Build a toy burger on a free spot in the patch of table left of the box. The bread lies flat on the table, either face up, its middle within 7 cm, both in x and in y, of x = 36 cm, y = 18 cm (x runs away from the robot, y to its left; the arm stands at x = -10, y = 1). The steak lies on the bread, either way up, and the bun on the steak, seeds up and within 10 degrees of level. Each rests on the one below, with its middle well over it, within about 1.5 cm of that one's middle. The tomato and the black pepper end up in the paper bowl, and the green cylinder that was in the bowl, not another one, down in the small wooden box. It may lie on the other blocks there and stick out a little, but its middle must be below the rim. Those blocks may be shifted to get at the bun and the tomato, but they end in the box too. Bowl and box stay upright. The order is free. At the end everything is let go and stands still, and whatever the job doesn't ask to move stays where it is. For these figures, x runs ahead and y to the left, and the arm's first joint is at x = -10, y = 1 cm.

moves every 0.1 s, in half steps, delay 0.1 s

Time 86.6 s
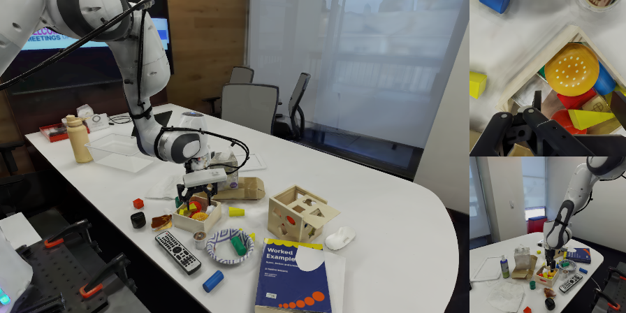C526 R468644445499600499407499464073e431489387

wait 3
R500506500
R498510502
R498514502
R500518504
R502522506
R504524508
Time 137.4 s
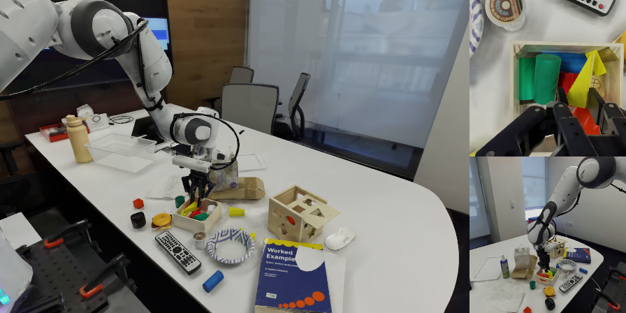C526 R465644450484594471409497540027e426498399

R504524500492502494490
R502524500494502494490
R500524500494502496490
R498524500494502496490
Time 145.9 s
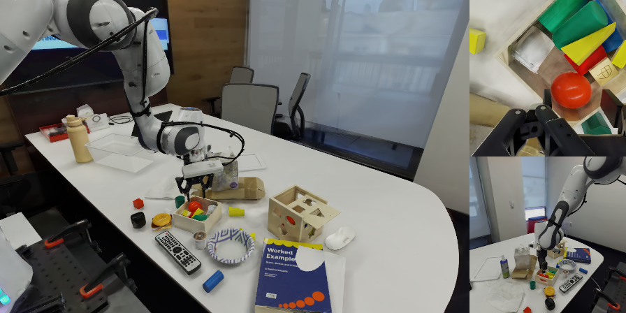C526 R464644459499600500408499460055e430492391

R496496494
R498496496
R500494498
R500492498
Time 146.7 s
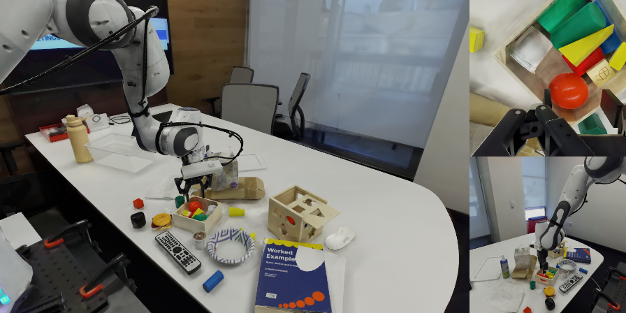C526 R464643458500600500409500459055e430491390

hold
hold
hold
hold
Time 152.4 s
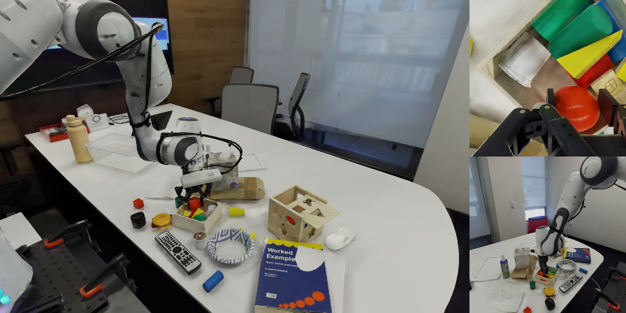C526 R464649456501600498409500460049e430495393

R494402492
R492404492
R492406490504502504490
R502416476504506506490
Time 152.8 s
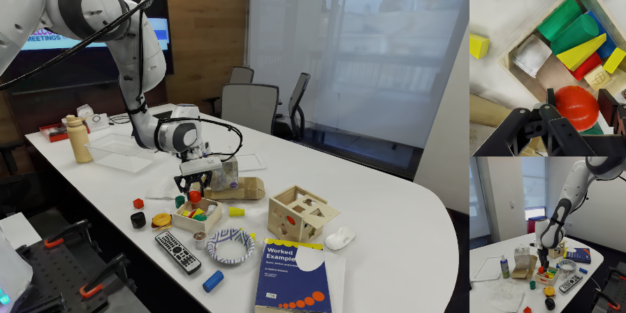C526 R465639456502600497409501459049e428488390

R512426466504508506490
R532450444506522506490
R546472428506534504490
R566498402506546504490
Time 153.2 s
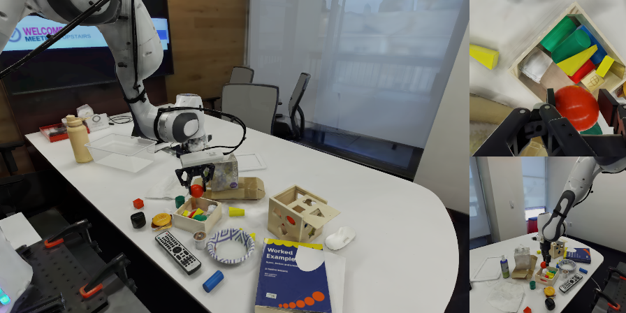C526 R468631451501600497406500466049e428482384

R582516388506554502490
R596526378508558500490
R604534374510562498490
R604536382510560498490
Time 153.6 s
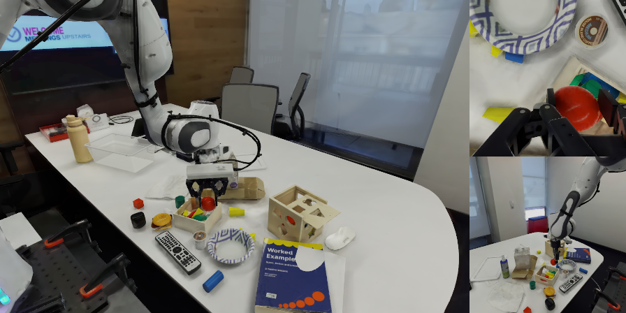C526 R481634432499600495400499492049e432481379

R600540392510558498490
R584536416510548498490
R574530438510540496490
R556522466508530496490
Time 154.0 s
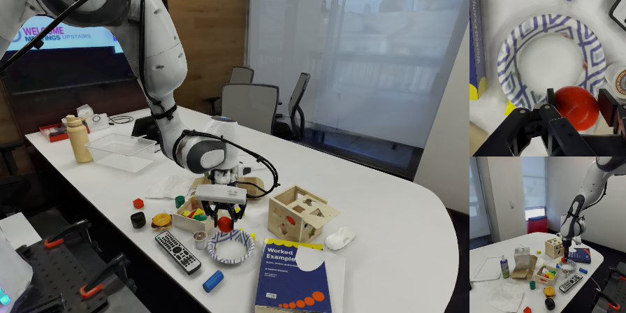C526 R495640410498600496402499522049e439484372

R544516486508522496490
R530510506508514496490
R522504514510508496490
R518502518510504496490
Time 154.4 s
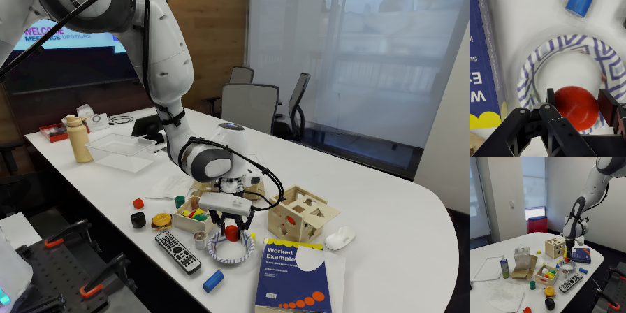C526 R499642407498600496404500529049e441485371

R518502516508502496490
R516502516508502498490
R516502516508502498490
R514502514508502498490
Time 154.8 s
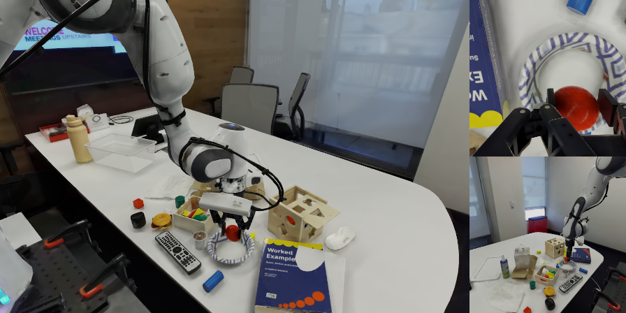C526 R500642408499600497405500531049e442486371

R510502510506500498490
R504502506
hold
hold
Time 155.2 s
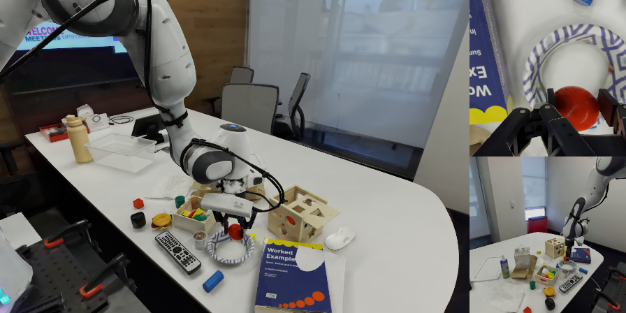C526 R501642409500600499405500532049e443487370

hold
hold
hold
hold
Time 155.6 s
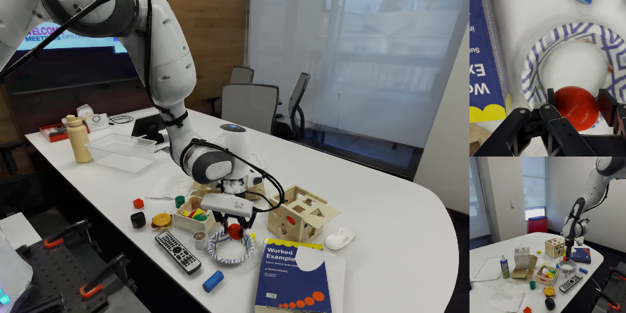C526 R501642409500600500405500531049e443487370

R502506500
R506514500
R508534502
R512554504
R510562502
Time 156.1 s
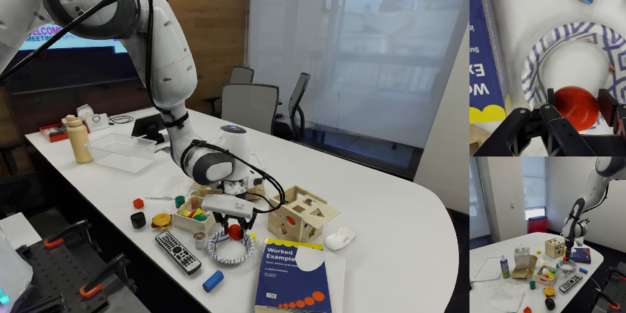C526 R501645409500600500405500530049e444489371

R508564502
R504554498
R502542496
R502524496
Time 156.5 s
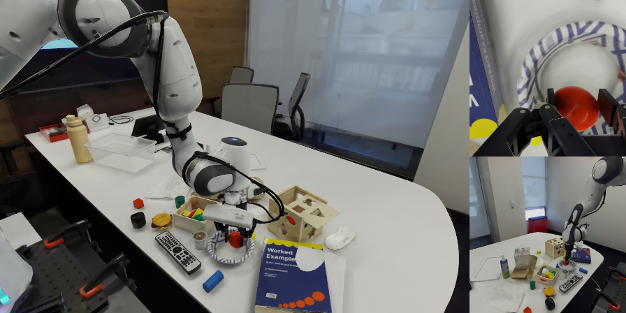C526 R501652409499600500405499531049e446494372

R504512496
R506504496
R506500496
R504500496
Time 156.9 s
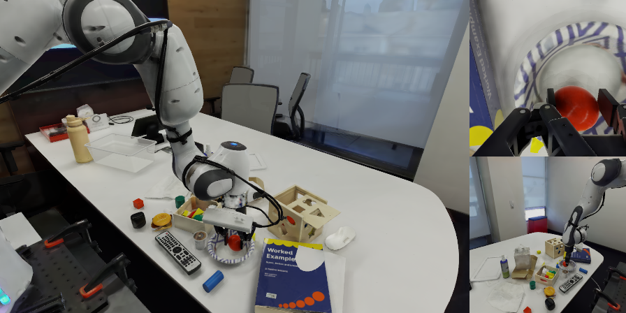C526 R501654410499600500405499531049e447496373

R504500496
R502502496
hold
hold
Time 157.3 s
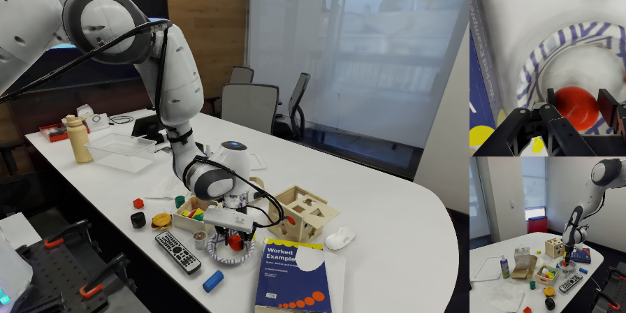C526 R501654409500600500405500531049e447496373

hold
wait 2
R500500500500500500514
R500500500500500500511
R500500500500500500511
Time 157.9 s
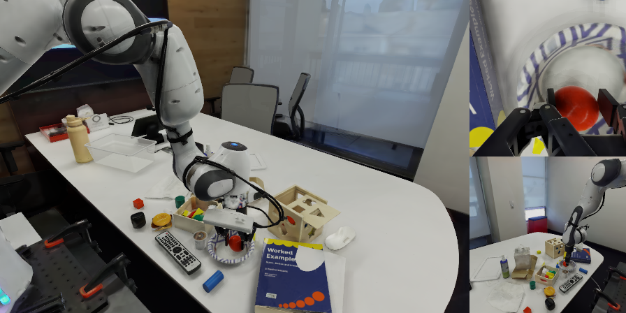C526 R501654409500600500405500531052e447497373

R500500500500500500505
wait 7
R496490498
R494482498
R492456496
R488430494
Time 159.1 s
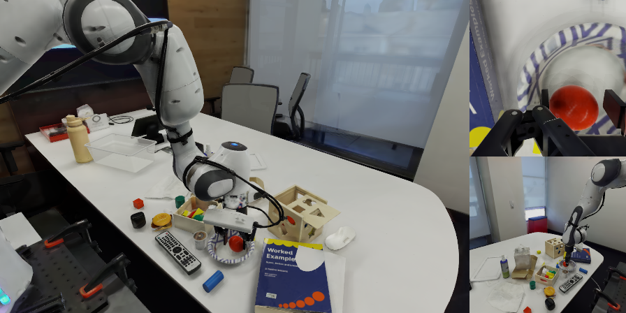C526 R502654409500600500405500531060e447496372

R480404496
R470388496
R436406506498508504500
R406430514496518506500
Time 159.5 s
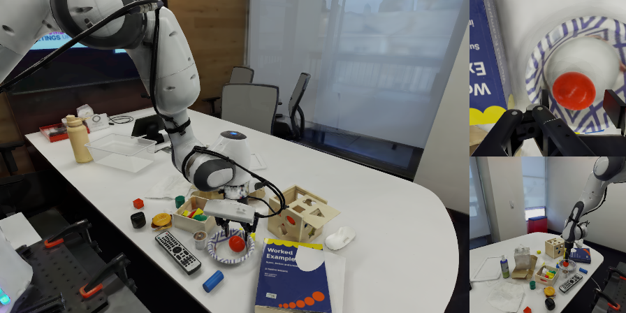C526 R503645410502600501405502530060e444490372

R364460530498528506500
R338480542498536506500
R324490550498542504513
R320494550498546502513
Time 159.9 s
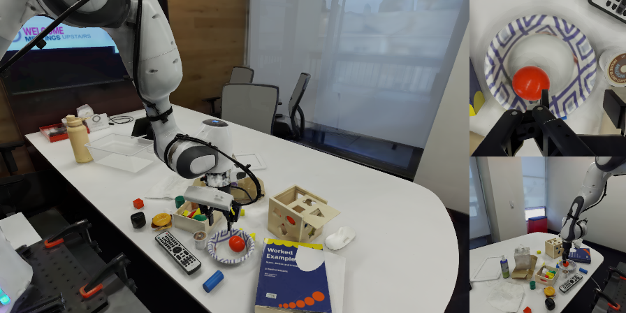C526 R483641418500600500409500541062e435483377

R320492550498546500511
R322490550500548500500
R326490548500550500500
R330490548500550500500
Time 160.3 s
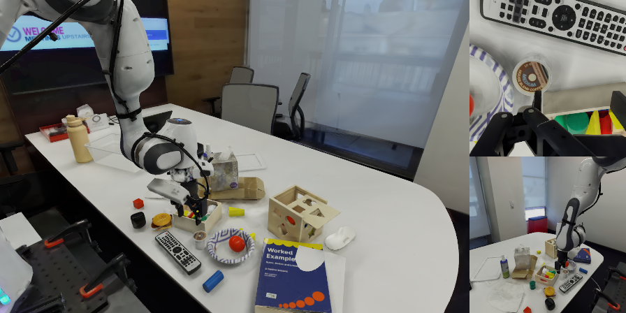C526 R460643427499600500418499557073e424481387

R332494546498548498500
R334498548498548498500
R346504546500544498500
R356508542500542500500
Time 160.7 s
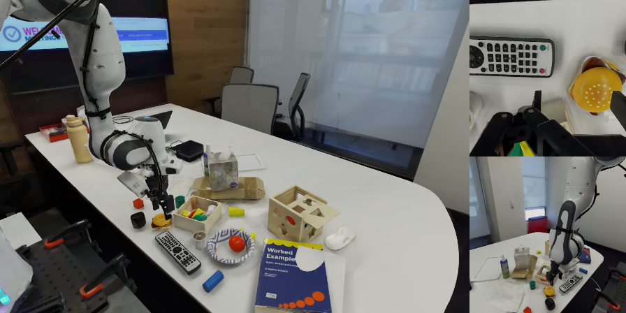C526 R435644437499600500431500572073e410480396

R386512532500538500500
R408514524500534500500
R438512514500526500500
R460510510498522500500
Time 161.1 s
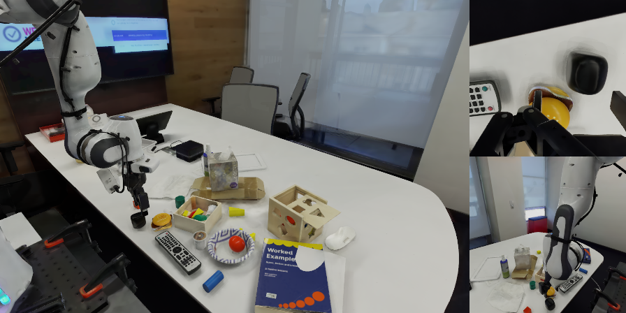C526 R415646444500600500443500582073e397481401

R480506504498516500500
R494504502500514500500
R498502498500510500500
R498502496498510502500
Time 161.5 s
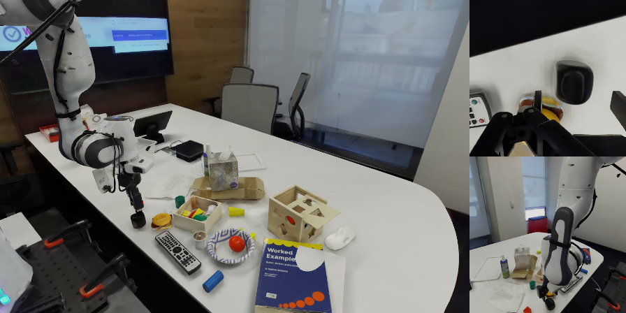C526 R413647445500600500446500584073e394482403

R498502496498508502500
R496502496498508502500
R496502498498508502500
R494502498
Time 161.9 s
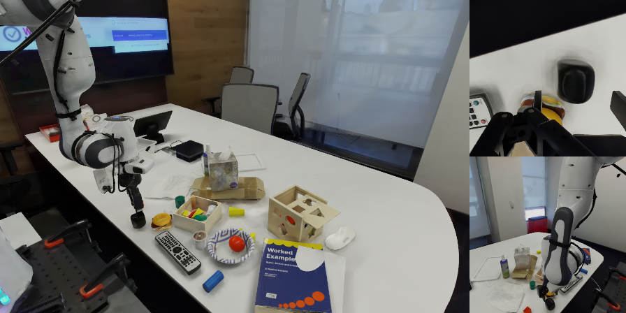C526 R413647445500600500448500585073e394482403

R494500498
R494500498
R494500498
hold
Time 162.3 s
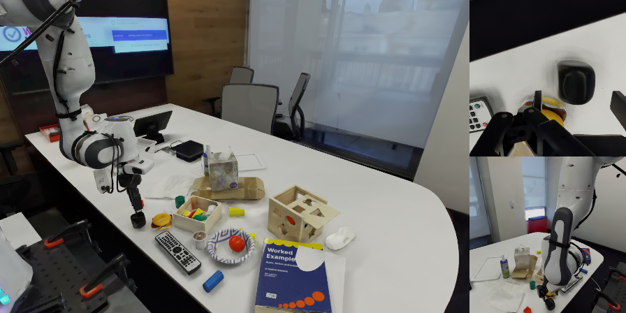C526 R413647445500600500449500586073e394482403

hold
hold
hold
R498510508
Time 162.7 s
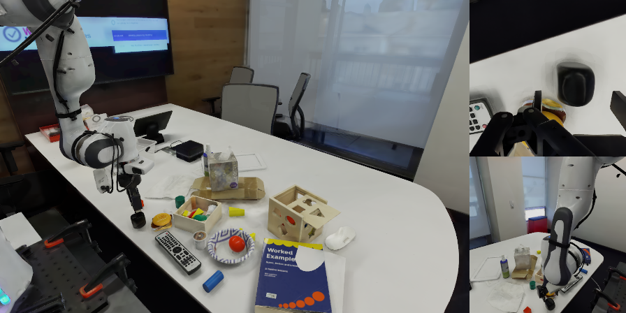C526 R412647445500600499449500586073e394483403

R498522516
R498546518
R498566518
R498568508
R498562500
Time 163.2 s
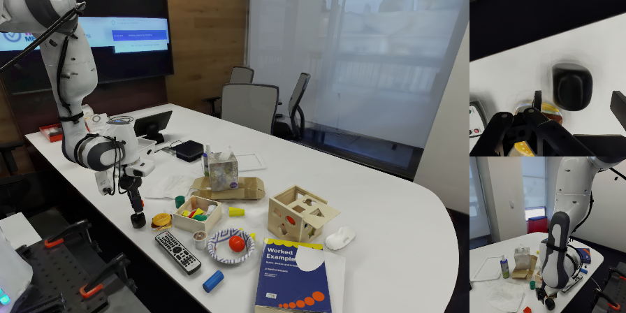C526 R411653446499600498449501586073e394487406

R502542502
R504524504506500498500
R506510508506500498500
R506502508506500498500
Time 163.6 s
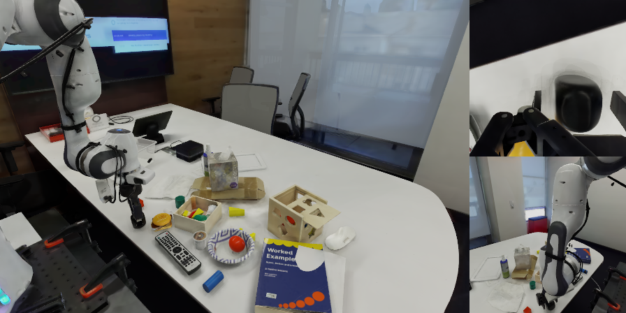C526 R411658445499600497449502586073e394492408

R506500508506500500500
R506500506506500500500
R504502504
R504502500
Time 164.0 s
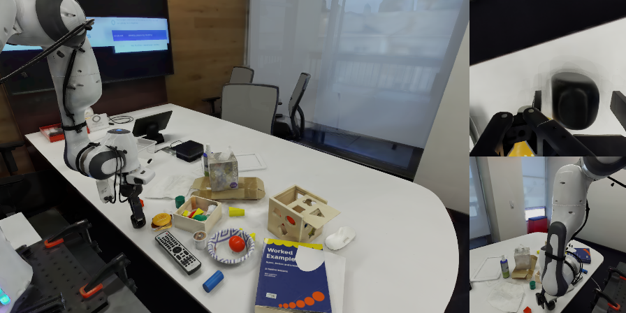C526 R411658446499600499449501586073e395492409

R502502498
hold
hold
hold
